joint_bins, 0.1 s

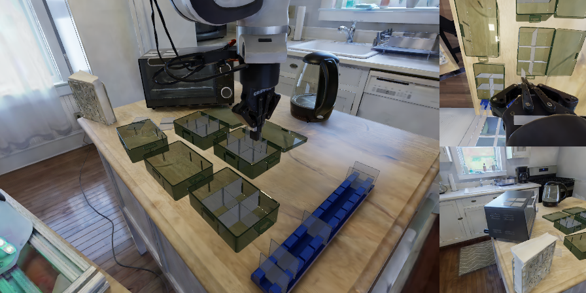R joints -64 15 22 -119 -6 132 70, 427 -389 127, 0 0 -100, 96 -29 -1, 2. Camera 9 -560 384, 71 45 -54, 52 -85 -4

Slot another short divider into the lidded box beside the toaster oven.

130 127 129 125 128 130 132 0
